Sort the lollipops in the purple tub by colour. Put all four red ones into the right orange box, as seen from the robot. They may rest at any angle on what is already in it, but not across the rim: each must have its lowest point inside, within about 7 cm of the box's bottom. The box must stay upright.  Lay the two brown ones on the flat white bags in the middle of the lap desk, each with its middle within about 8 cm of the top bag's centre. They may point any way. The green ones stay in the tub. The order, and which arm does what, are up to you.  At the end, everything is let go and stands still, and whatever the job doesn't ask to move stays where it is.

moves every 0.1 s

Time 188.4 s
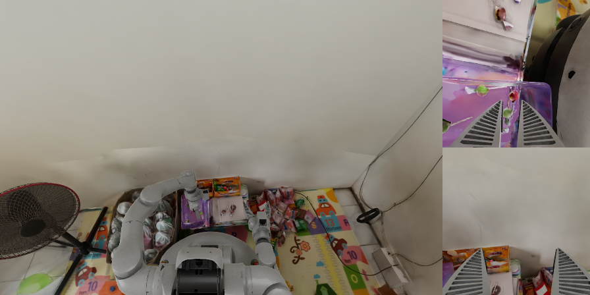C550 R548778384501536593600500499119e531754222 L464850391510596472524471407029e428712360

L501507498
L502506499
L502505499
L502505499
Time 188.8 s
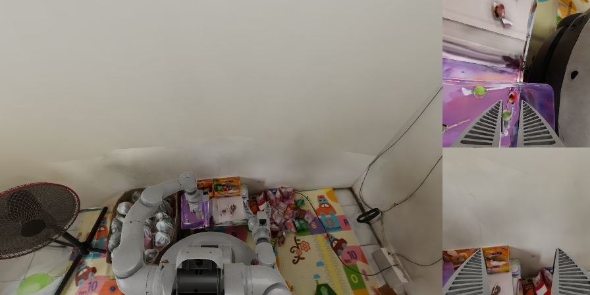C550 R548778384501536593600500499119e531754222 L464852390510596472524471407029e428714359

L502505499
L501504499
hold
hold
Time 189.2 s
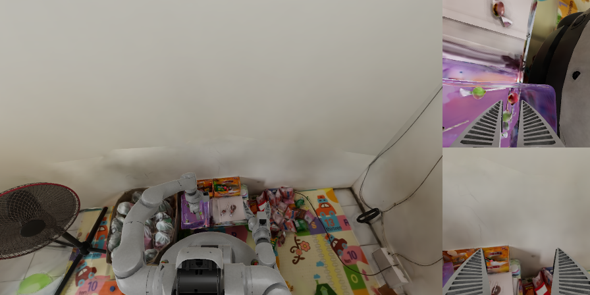C550 R548778384501536593600500499119e531754222 L465853390510596473524471407029e429714359

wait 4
L501502500
L501504499501499500500
L500505498501498501500
L499505496
L499505496500497501500
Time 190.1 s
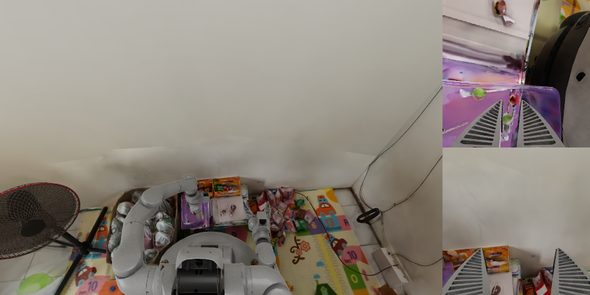C550 R548778384501536593600500499119e531754222 L465855390510596475525473407029e428715359

L500506496
L499506495500498501500
L500505495500498501500
L500505495500497500500
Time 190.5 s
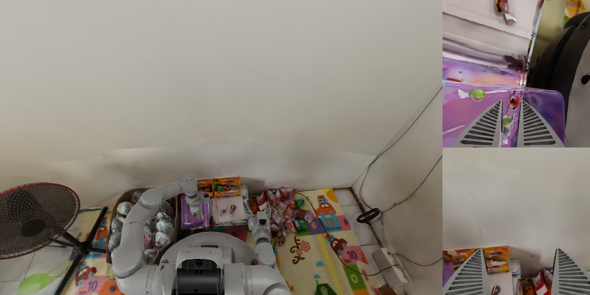C550 R548778384501536593600500499119e531754222 L465857390511597476527474407029e427716359

L499504496
L498505496
L499505497
L500506499
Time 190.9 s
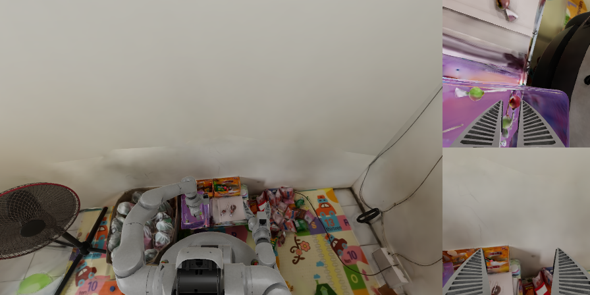C550 R548778384501536593600500499119e531754222 L465859389511596476529474408029e427718358

L500506499
L500504498
L500504498
L500505499
